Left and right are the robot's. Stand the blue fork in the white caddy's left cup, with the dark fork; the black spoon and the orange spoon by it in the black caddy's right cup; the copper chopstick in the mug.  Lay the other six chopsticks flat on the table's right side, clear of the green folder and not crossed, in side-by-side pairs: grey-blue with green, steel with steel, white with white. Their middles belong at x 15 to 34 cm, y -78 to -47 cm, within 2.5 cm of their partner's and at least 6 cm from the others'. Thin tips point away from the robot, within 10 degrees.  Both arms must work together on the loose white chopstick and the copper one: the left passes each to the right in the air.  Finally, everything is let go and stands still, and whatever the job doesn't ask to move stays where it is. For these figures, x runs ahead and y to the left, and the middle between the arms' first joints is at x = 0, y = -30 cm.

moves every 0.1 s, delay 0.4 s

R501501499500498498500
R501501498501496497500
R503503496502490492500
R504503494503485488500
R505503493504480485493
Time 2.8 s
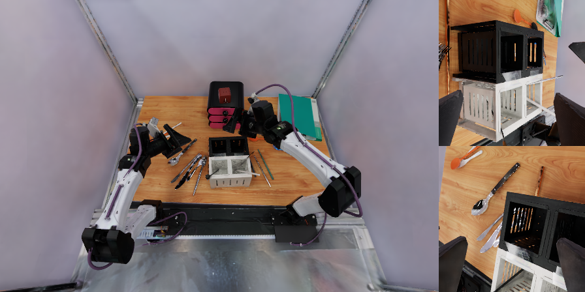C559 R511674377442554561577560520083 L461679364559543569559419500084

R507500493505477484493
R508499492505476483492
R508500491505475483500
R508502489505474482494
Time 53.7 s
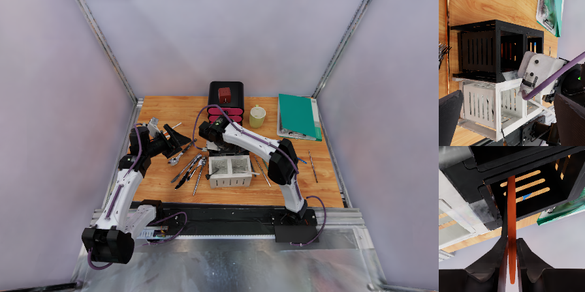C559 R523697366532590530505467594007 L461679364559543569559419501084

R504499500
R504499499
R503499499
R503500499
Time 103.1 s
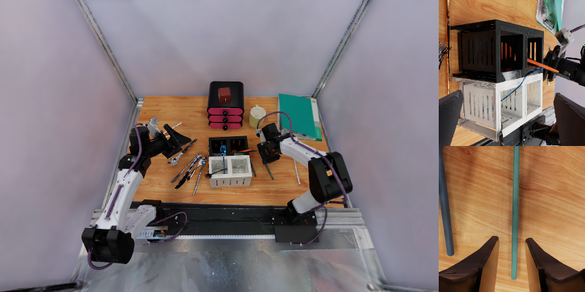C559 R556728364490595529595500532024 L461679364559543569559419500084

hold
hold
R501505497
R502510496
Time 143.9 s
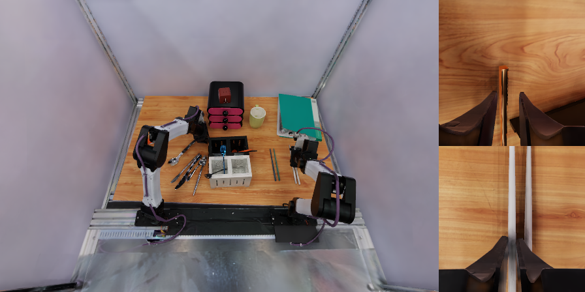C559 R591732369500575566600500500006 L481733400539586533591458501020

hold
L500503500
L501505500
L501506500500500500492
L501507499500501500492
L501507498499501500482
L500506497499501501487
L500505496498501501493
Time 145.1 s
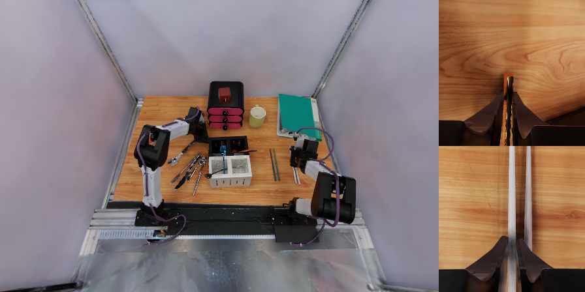C559 R591732369500575566600500500006 L482734401539585535591458502007

L499505496
L499505496
L499505496
L499501496
L499496497
L499488498
L498479499
L497471500
L496463503
L496461506
L497461506503501499493
L498465505504501498493
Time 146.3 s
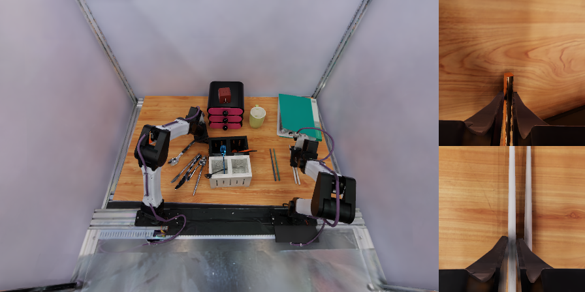C559 R591732369500575566600500500006 L481734400538587532591459503007

L499467507505501498493
L499468508506501497493
L500467510507501497493
L500467511507501497493
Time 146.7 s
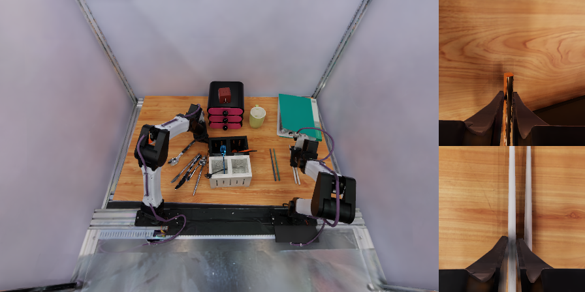C559 R591732369500575566600500500006 L481731399536589529592461504007

L500467511507500497493
L500469510507500497493
L500474508506500497493
L499484505504500498493
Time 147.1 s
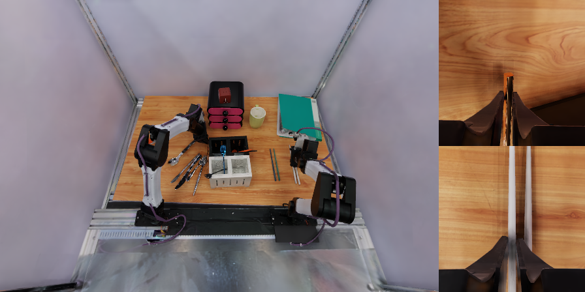C559 R591732369500575566600500500006 L481731398536589527592462504007

L499496502
L500505499
L501507498
L501506497
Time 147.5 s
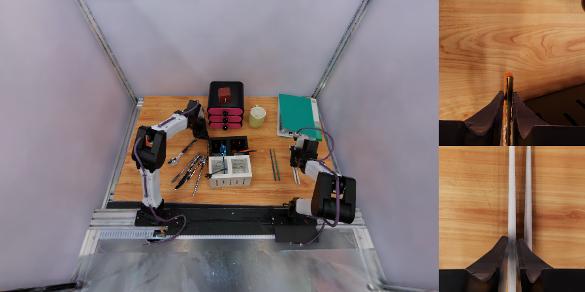C559 R591732369500575566600500500006 L481723401538587533592460501007

L501506498
L500506498
L500506498
L500506498
L500506498
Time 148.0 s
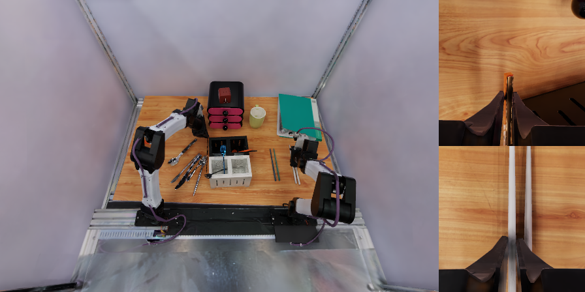C559 R591732369500575566600500500006 L481722402538586534591459501007

L500506498
L500506498
L500506498
L500506498
L500505498
L500503499
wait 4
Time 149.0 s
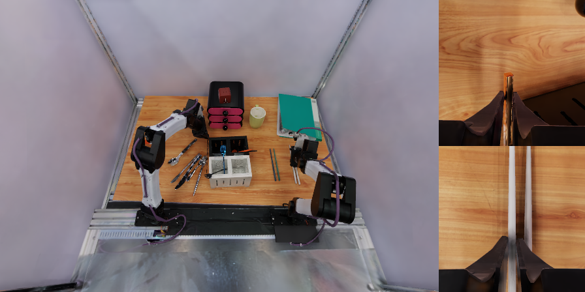C559 R591732369500575566600500500006 L481723401538586533591459501007

R500500500500500501514 L494494501
R500500500500500501509 L489488501
R500499500500500500507 L479477500498499498493
R501498499 L471466499497498498493
R501498499 L474463499497498497493
R497484499501500500500 L481455498495496494493
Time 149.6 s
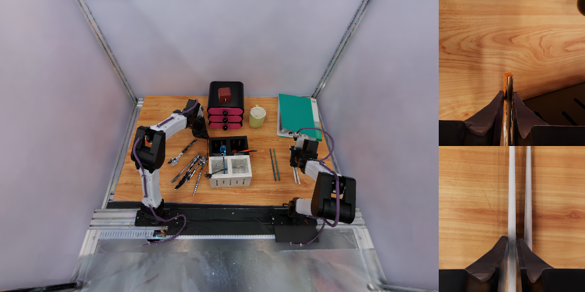C559 R591732369500575566600500500006 L481723401538587533591459501007

R493470500 L488451493491494491493
R484459502505499501500 L493452490488493489493
R477456501506498501500 L494456489487492489493
R470463496505497502500 L494462486485491489493
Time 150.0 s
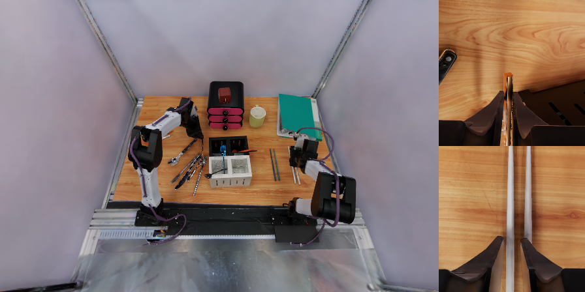C559 R591732369500575566600500500015 L473722401538588528591459508007

R478480493 L497472487488493492493
R478480494502500502500 L498475487487493492493
R477478496503501502500 L498477488486493492493
R470470498506499502500 L497475489485491491493
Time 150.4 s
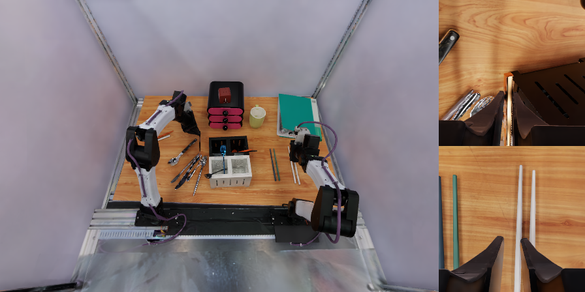C559 R587719372499570572600499503015 L470712400543587522587453517007

R477472500506500502500 L496480492487492492493
R479472500506501502500 L496482490485492492493
R478473499505501502500 L497481489484492491493
R472469500507500502500 L497478489483492490493
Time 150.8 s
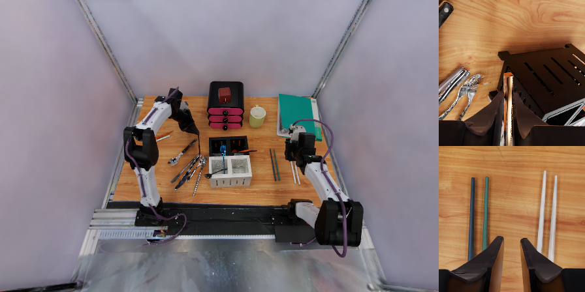C559 R579712371495568573600500507015 L469707398548586516582449527007

R479472500507501502500 L497480490486493492493
R480472501507502502500 L497479489486493492493
R480472501507502501500 L498479488485492492493
R473466501508500501500 L498477488483491490493
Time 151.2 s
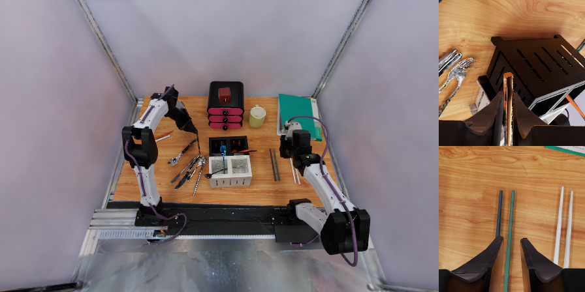C559 R570704372491563578599501510015 L468703396553584510576448538007

R480472502507501501500 L497480490485492492493
R482471502507502502500 L499480490485492491493
R481472502507502501500 L502480489484492491493
R474467502508500501500 L504479489483491490493
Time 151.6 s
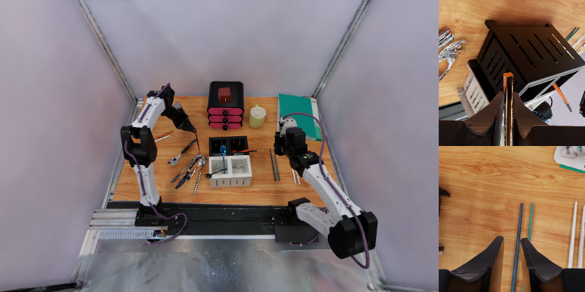C559 R562695372488557581599502514015 L466699395558582504570448548007

R480473502507501501500 L503481491485493491493
R482474503507502501500 L507482492485492491493
R481474503507502501500 L511482493484492491493
R474468503508500501500 L514482493482491490493
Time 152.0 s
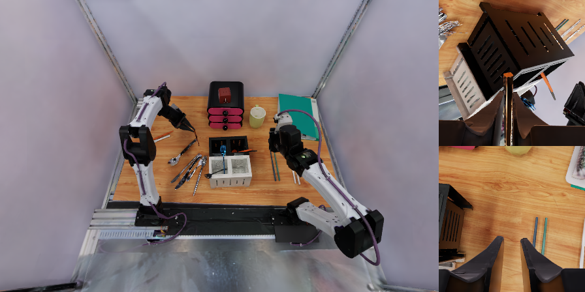C559 R554685373484550585599502517014 L466696393563578499563450559007

R480473503507501502500 L512484494485492491493
R481472504507502502500 L515484493484492491493
R480472504508502502500 L517483493484492491493
R473466505509500502500 L520484492482491490493
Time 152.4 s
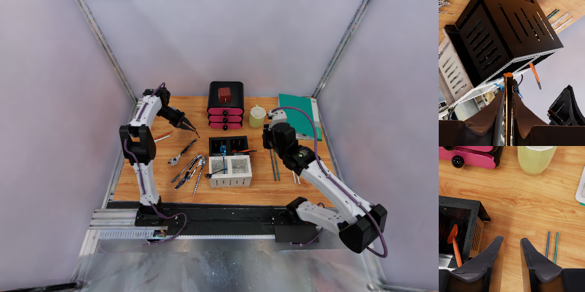C559 R546677373481544588598501520014 L467694392568573495556453568007

R479471504508501502500 L517487491484493491493
R480469505509501502500 L518488491482493491493
R478467505509501502500 L520487492483493490493
R472461505511500503500 L521486493482491489493
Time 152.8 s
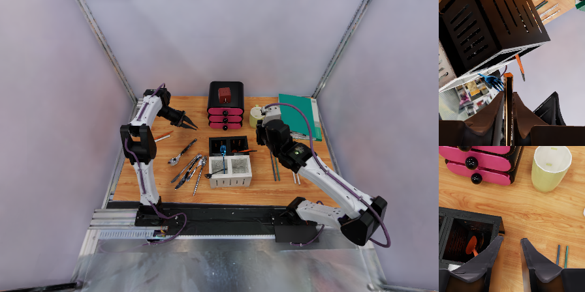C559 R538669374479538590597501523014 L470692392573568493548457576007

R477467505509500503500 L518488493484493491493
R479468504510500502500 L518486494485493491493
R478467504510500502500 L519481495486492490493
R471462504511499502500 L521481494484491489493
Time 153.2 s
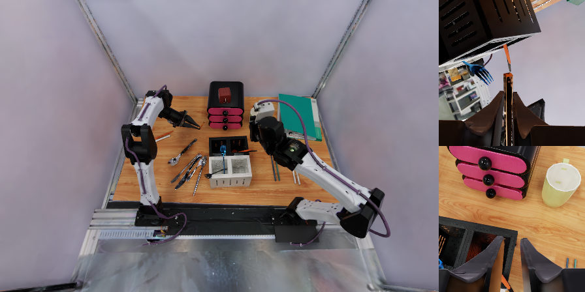C559 R530661374476532592597500525014 L474691391578562490540464584007

R477468504509499502500 L518481494487493490493
R474473505510499502508 L518475495488492490493
R470477504511499501508 L519470495488491488493
R464478504511498501506 L520469493487491488493
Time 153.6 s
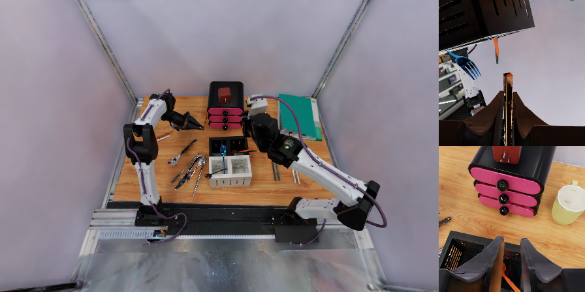C559 R522652375473525593596500528014 L478692390582556487532474591007

R458482505512498502515 L520468494487491488493
R459484507512499503515 L519467496489492488493
R461486507512499504511 L516469497490493489493
R465487514511499504500 L512471497492495491493
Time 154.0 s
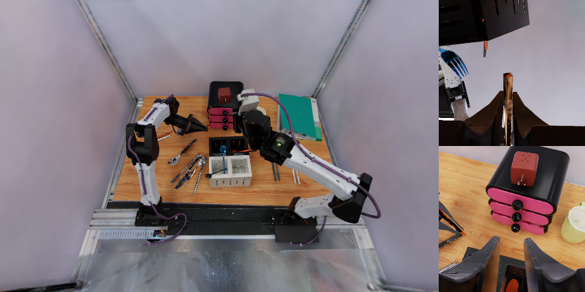C559 R512646376470518594595499531021 L482693390586549486523486596007

R472485519509500504500 L508472498495496492493
R479484519508500504500 L506474497497498493493
R485485519506500504500 L504475495499499494493
R491488518504500503500 L503475494500500495493
